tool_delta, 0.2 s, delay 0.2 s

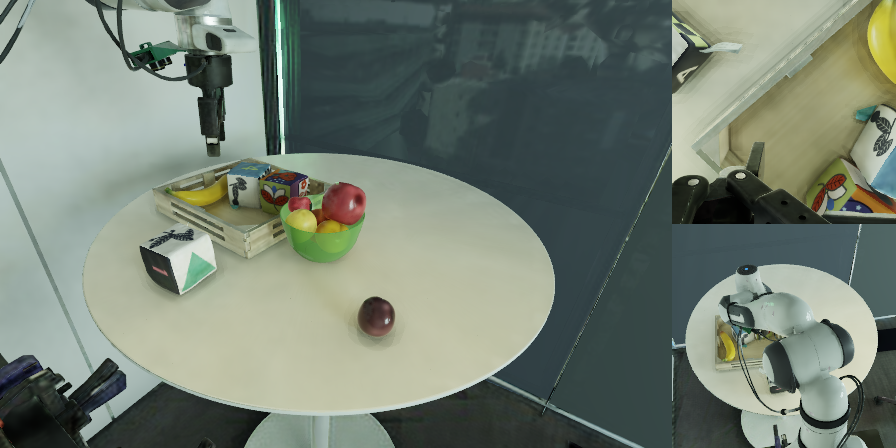R -217 218 671, -2 100 1, -18 -2 98, 88. Camera 387, 2 49 87, 100 -3 0

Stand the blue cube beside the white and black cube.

R468568514502498530499
